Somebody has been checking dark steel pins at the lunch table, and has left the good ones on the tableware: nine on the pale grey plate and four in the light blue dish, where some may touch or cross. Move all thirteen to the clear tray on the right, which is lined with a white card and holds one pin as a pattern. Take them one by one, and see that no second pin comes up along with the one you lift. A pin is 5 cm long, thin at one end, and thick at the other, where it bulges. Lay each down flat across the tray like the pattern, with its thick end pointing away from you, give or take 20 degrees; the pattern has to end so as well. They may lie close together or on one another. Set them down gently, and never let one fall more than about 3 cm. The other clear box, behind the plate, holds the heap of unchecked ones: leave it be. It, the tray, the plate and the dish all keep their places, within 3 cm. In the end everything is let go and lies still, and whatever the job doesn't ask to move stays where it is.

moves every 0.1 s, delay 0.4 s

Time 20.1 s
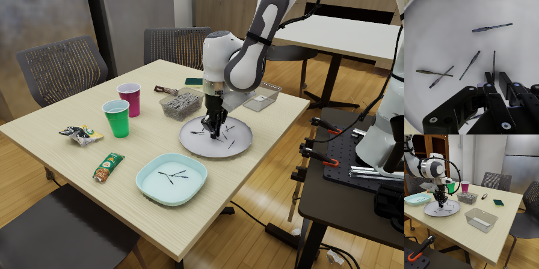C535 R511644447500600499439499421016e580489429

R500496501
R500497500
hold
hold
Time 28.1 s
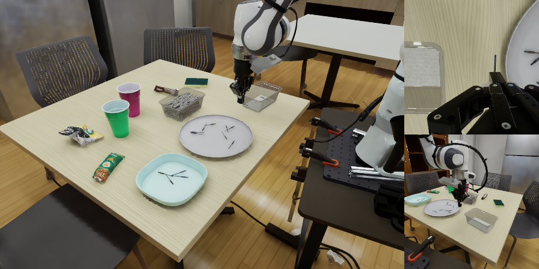C535 R538629485500600500435500424003e600479437

R527487539500501500497
R527487540
R527487540500502500497
R527488540
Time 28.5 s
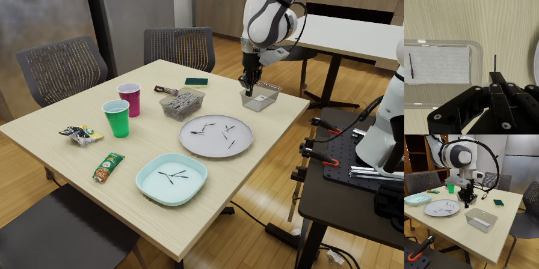C535 R546627495500600500434500425003e603478438

R527490540
R525500538500501499497
R523510537500502499497
R516524529
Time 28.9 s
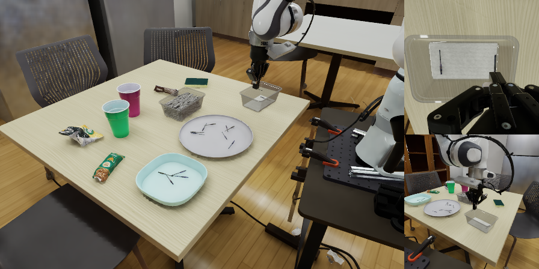C535 R555624507500600500433500426003e607478441

R510535522
R503530516
R499530513
R497527512
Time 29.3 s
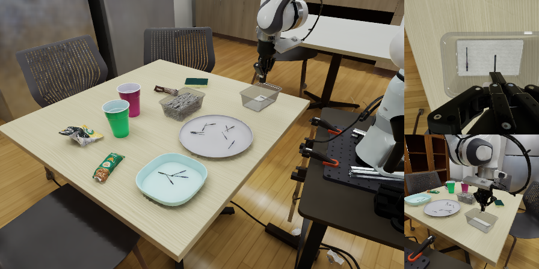C535 R563624516500600500432500427003e608480444

R497521512
R498520511
R498518511
R498517511
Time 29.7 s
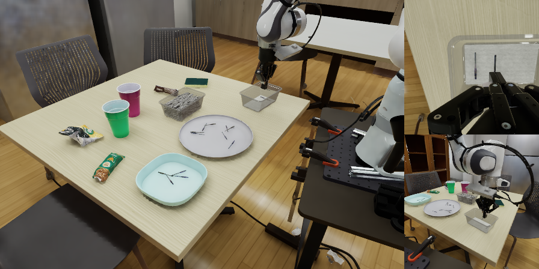C535 R565633518501600498431499427003e606484450

R498512510
R498511510
R498510510
R498511510
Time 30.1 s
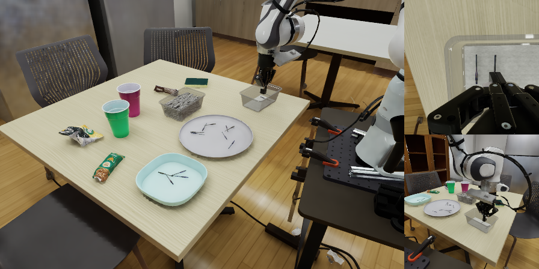C535 R565638518501600498431499427003e604487453

R499509510
R499509510
R499509510
R498507510
